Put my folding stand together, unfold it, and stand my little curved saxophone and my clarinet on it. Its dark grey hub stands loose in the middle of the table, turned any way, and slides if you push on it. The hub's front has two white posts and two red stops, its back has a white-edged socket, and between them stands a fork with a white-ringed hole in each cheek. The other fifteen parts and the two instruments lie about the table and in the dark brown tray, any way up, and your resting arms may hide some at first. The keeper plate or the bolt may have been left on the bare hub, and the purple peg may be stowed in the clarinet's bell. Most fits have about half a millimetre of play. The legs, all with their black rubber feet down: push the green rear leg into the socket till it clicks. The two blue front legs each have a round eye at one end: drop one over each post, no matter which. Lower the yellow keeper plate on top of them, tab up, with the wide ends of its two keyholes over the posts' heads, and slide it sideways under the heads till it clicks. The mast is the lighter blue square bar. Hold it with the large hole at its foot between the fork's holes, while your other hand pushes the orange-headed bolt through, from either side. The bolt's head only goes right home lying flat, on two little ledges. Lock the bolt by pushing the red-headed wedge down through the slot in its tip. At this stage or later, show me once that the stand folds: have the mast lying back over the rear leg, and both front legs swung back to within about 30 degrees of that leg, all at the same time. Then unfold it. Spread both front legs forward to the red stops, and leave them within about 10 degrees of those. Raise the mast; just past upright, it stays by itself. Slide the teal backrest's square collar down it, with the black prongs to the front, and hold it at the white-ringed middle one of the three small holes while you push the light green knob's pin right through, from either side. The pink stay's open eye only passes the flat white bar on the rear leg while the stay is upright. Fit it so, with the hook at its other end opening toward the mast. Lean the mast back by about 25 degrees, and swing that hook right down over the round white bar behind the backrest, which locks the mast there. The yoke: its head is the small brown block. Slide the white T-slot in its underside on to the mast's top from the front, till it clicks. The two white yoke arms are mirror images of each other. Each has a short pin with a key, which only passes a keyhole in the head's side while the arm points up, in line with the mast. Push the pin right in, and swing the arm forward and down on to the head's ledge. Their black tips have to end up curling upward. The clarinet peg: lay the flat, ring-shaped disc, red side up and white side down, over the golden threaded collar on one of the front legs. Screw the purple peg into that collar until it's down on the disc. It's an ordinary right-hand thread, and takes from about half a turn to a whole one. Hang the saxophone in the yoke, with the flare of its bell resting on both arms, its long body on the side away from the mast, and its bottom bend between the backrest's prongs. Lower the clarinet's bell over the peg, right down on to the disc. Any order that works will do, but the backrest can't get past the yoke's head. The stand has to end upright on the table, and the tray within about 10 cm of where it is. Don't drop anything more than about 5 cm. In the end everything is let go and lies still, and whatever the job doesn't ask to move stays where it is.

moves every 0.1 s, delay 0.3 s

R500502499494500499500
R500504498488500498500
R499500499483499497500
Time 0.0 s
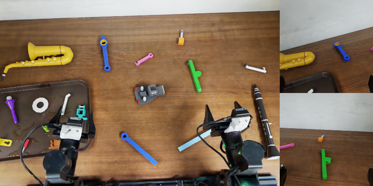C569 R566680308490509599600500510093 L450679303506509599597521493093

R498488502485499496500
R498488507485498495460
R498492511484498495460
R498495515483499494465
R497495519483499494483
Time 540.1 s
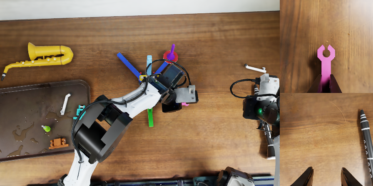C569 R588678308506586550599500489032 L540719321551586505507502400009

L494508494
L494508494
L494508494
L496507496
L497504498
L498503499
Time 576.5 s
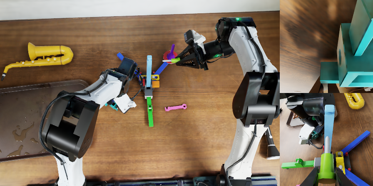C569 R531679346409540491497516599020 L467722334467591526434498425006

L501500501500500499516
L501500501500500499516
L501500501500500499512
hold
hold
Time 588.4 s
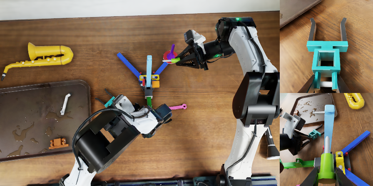C569 R531679346409540491497516599020 L478721317438556554566500576022

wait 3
L500488500
L499476500
L503455503
L509437509503500497490
L519427518504502493490
L523426522503504491490
L526429524499508491490
L529432525495512491490
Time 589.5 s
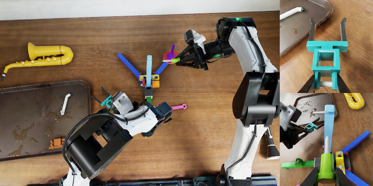C569 R531679346409540491497516599020 L476710316435555552566507575022

L531434526493516491490
L531435526492518492490
L532435526492521493490
L533436527493523494490
L533440526495526495490
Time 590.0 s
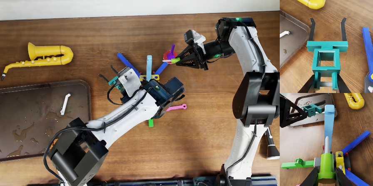C569 R531679346409540491497516599020 L486684327446561557574502567022

L532445525496527497490
L529457521497528500490
L529463520499529500490
L525476514501529502490
L521480509503529503490
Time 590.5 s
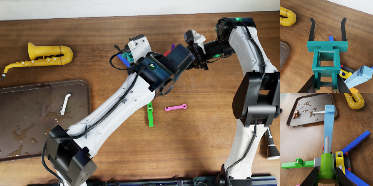C569 R531679346409540491497516599020 L497661338467567567589499545022

L516496500502525503490
L512508494501519503490
L512514493500514502490
L509513493499510501490
L508507493500507499490
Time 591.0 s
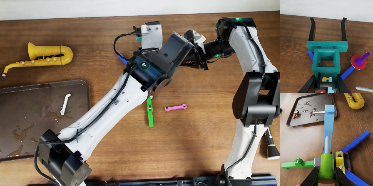C569 R531679346409540491497516599020 L506656345488562577599499517022

L507501493501505497490
L506498493501504497490
L506493493501503496490
L507492493501503496490
L507492493502503495490
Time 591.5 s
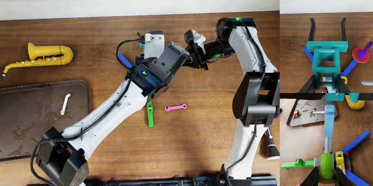C569 R531679346409540491497516599020 L507666345490563577599504509022

L507495492502503495490
L507496492502503496490
L507492493502503496490
L506491493501503496490
L506491493501503497490
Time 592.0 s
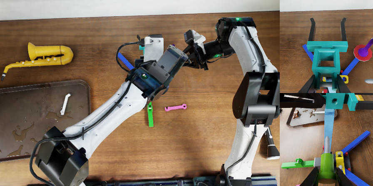C569 R531679346409540491497516599020 L507669345490563577599504509022

L506491493501503497490
L506491494501503497490
L506491494501503497490
L506491495500503497490
L506492496500502497490
L504495498
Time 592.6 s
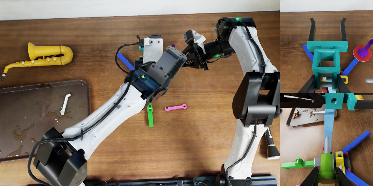C569 R531679346409540491497516599020 L507669344491563577600503509022

L503497499
L501497500
L500497500
L500496501
L501496501
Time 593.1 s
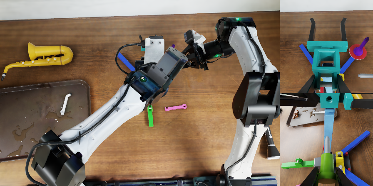C569 R531679346409540491497516599020 L508667343494563577600501507022

L501496501
L501496501
L501496501
L501496501
L500498501
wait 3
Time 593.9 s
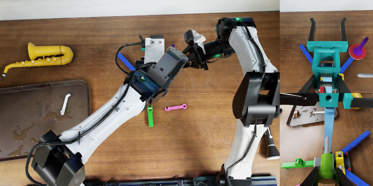C569 R531679346409540491497516599020 L508667343494563578600501507022

L500502501
L500503501
L499505501499500501490
L499507501
L500508501
L500510500498500502490
L500512500498500502490
L500514500498500503490
L500514500498500503490
L499514500498500503490
L499514500498500503490
L499514500498500503490
L499514500498500503490
L499514500498500503490
L499513500498500503490
L499514500497500503490
L499513500498500503490
L499510500
L499505500
hold
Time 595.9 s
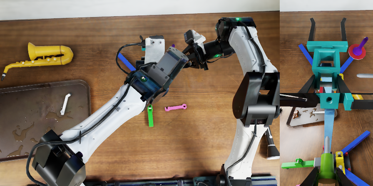C569 R531679346409540491497516599020 L509668343494563577600501507022

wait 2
R498505499 L499503499
R496509497500499500490 L499506498501500499490
R495513495 L499509497
R496513495 L499508495502500498490
R495513494 L500505495502500498490
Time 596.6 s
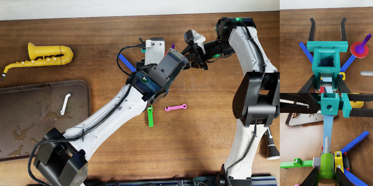C569 R531679346409540491497515599020 L508671343493564577600502507022

R494512494 L499504495502500498490
R494511493497499500490 L498503496503500497490
R494510493 L498505495502500497490
R495510494 L498506494
R495510494 L498510495
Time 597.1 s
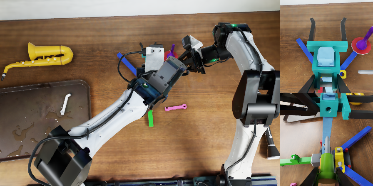C569 R530686346409540491497515599020 L509678342493563577600502507022

R496508495 L498513495
R496505495 L498513495
R496504496 L498515495
R496505496498500499490 L499519494497500501490
R495506495 L499521494496500501490
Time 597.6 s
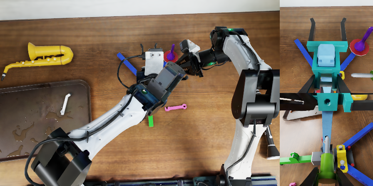C569 R529690345409540490496516599020 L509678341495559580600500507022

R495506494 L498524494496501501490
R496503495 L498525494495501500490
R497500496 L498525494494501501490
R498499497 L499524494493502501490
R498499496 L499524494493502501490
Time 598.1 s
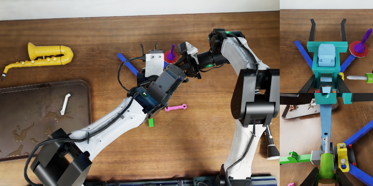C569 R529692344409540490497517599020 L509678341494557582600499508022

R498499496 L499524494493502501490
R498499496 L499524494493502501490
R498497498 L499524494492502502490
R499497499 L499524494492502502490
R500498499 L499524494492502501490
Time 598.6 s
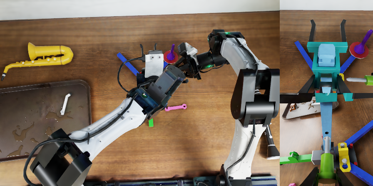C569 R528693344409540490497518598020 L509678341494556583600499508022

L499524494492502501490
L499524494492502501490
L499524495493502502490
L499524495493502502490
L499523495493502502490
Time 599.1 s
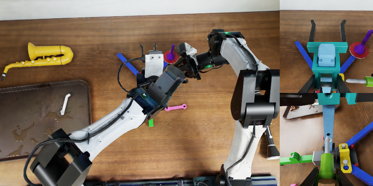C569 R528692343409541490497518598020 L509679341494556583600499508022

L499523495493502502490
L499523495493502502490
L499523495493502502490
L500521495493502501490
L500521496493502501490
L500520496494502501490
L500520496494502501490
L500519496494502501490
L500519496494502501490
L501513498495501500490
L501495501
L501493502
L501493502
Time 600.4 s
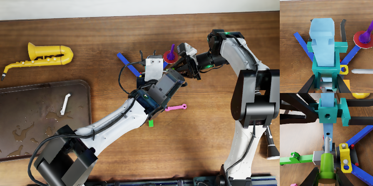C569 R528692343409541490497518598020 L509686339493561579600503507022

L502493501
L502492501
L502492501
L502492502
L502492501
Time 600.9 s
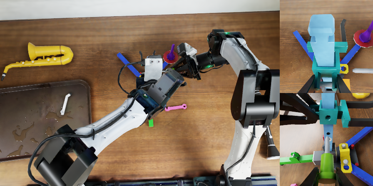C569 R528692343409541490497518598020 L508686339493562578600502507022

L502492502
L502493501
R499502500 L501501500
R498505499 L500509498
R498507499 L499514497
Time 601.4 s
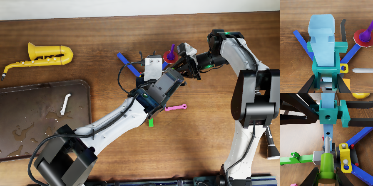C569 R528692343409541490497518598020 L508686339493562578600502507022

R497507498 L498519495502499500490
R496506499 L497522494
R496507498 L496525492501499501490
R496507498 L496528492
R497507498 L496531492499499502490
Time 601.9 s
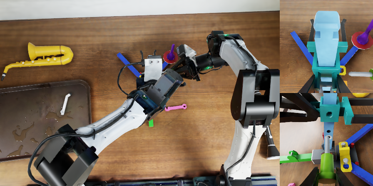C569 R528695343409541490497517599020 L509687340495560580600498507022

R497504499499499500490 L497531492498499503490
R497505499 L497533492496500503490
R497507500 L497535491495500503490
R497509500 L497537491495500503490
R497511499 L497538491494501503490
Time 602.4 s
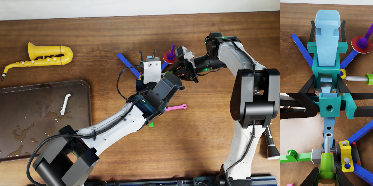C569 R527697342409541490497517599020 L509687340495555583600496509022

R496512498 L497540491494501503490
R496513498 L498542490493501504490
R497511498 L499542489492502504490
R498509498497499500490 L499542490492502504490
R499508498 L498541490492502504490
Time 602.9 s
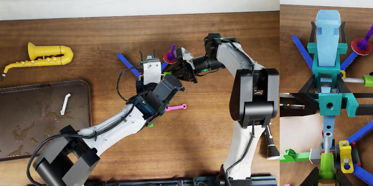C569 R526698342409541490496515599020 L509687340494553585599495510022

R499508500 L498541490492502504490
R499508500 L498541490492502504490
R499508500 L499541490492502504490
R499508500 L499542490492502504490
R499507500 L499542490492502504490
R499504501 L498542490492502504490
L499541490492502504490
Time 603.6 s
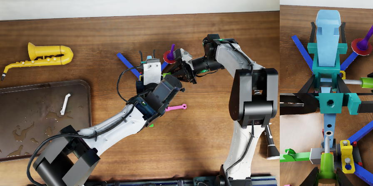C569 R526699342409541489496516599020 L509687340494553585599495510022

R500499502 L499542490491502504490
R500499502 L499542490491502504490
L499541490491502504490
L499541490491502504490
L500500500500500500490
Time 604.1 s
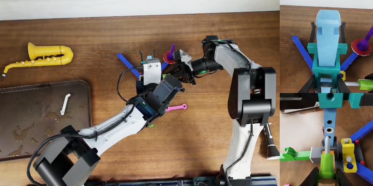C569 R525701342409541488495517598020 L509687340494552585599495510022

hold
hold
hold
hold
L500501500498500501490
L500501500496500502490
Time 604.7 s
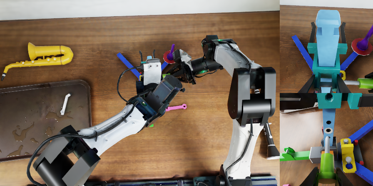C569 R525701342409541488495517598020 L509687340494553585599496510022

L500499501495500502490
L500495504496499501490
L500496504
L500496504
L500496504
L500496504
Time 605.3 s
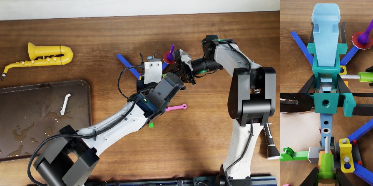C569 R525701342409541488495517598020 L509688338494559581600499508022

L499496503
L499496503
L499496502
L499496502
L499497502
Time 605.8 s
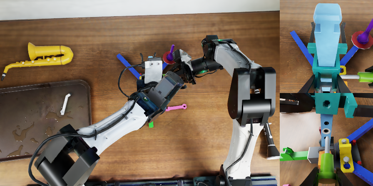C569 R525701342409541488495517598020 L509688339494560580600498508022

L498497502
L498497502
L499498501
L499498501
L499499501
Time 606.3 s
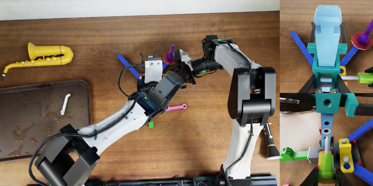C569 R525701342409541488495517598020 L509687339494560580600498509022

hold
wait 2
L499503499501500501490
L499506498
L498510497
L498515494499501503490
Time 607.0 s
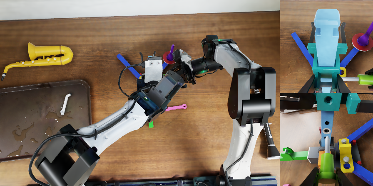C569 R525701342409541488495517598020 L509687339493559581600498509022

L497519492499501503490
L497521491498501504490
L497521491497502504490
L497523490496502505490
L497526489496502505490
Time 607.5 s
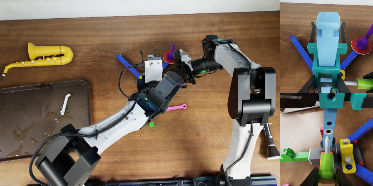C569 R525701342409541488495517598020 L510686340493556583599496510022

L497526490496502505490
L497526490495502505490
L497526490494503505490
L497526491494503505490
L497526491494503504490
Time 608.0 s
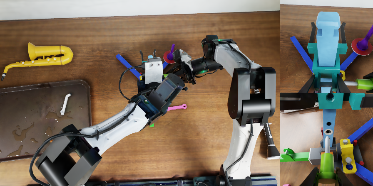C569 R525701342409541488495517598020 L510686340493554584599496511022

L497526491494503504490
L497525491494503504490
L497525491493503504490
L497525491493503504490
L497525491493503504490
L497525491493503504490
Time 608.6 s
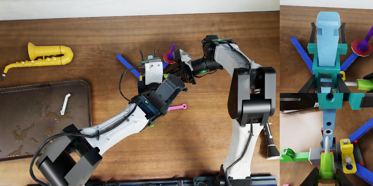C569 R525701342409541488495517598020 L510686340492553585599496511022

L497525491493503504490
L497525491493503504490
L497525491493503504490
L497525491493503504490
L497525491493503504490
L497525491493503504490
L500500500500500500490
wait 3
L500500499498501502490
L500500498497501505490
L500499498495501506490
L502496499496502506490
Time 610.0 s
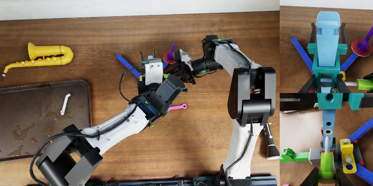C569 R525701342409541488495517598020 L510686340492552585599496512022

L503493499498501504490
L502494499500501503490
L502493500
L501494499
L501494499
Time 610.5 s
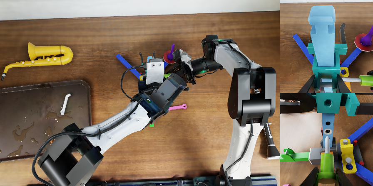C569 R525701342409541488495517598020 L509687339490556582599502511022

L501494499
L500494500
L500494501
L499495501
L499495501
L499495501
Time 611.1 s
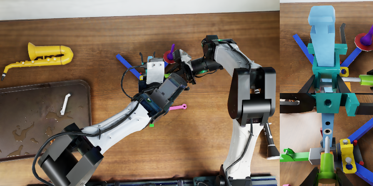C569 R525701342409541488495517598020 L509687339490557582599503511022

L499495501
L499495501
L499496501
L499496501
L499496501
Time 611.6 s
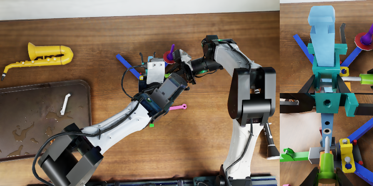C569 R525701342409541488495517598020 L509687339489557582599504510022

L499496501
L499496501
L499496502
L499498501
L499501501
L499504500
L499507499500499500490
L498509499
L498511499
L499514498
L499517497
L498517496
L498517495497501500490
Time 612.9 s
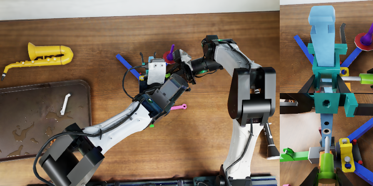C569 R525701342409541488495517598020 L510687339489556582599505510022

L499517495497501500490
L499516495497501500490
L499516495496501500490
L498517495496501500490
L499516495496501499490
L499516495496501500490
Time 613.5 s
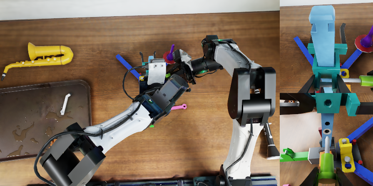C569 R525701342409541488495517598020 L510687339488554583599505511022

L499515495495501500490
L499515496495501500490
L500515496495502500490
L500514496495502500490
L500514496495502500490
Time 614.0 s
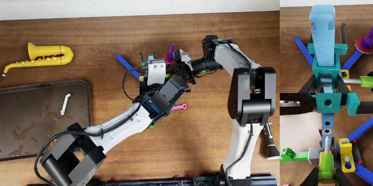C569 R525701342409541488495517598020 L510687339488553584599504512022

L500514496495502500490
L500514496495502500490
L500514496496502500490
L500513496496502500490
L500513496495502501490
L500513496495502501490
L501512497496502500490
L501512497496502500490
